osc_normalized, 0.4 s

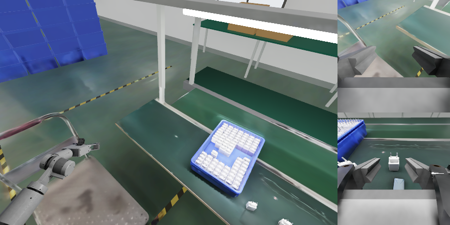R 275 -522 91, 66 -56 -50, -64 -76 -1, 55. L 689 473 161, 74 -1 -67, -1 -100 0, 74. Base. Camera 105 -1 956, 74 1 -68, 1 -100 0

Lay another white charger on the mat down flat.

[0.144, -0.120, -0.321, 0.002, -0.001, -0.003, -0.54, 0.000, 0.000, 0.000, 0.000, 0.000, 0.000, -1.00, 0.002, -0.001, 0.001]
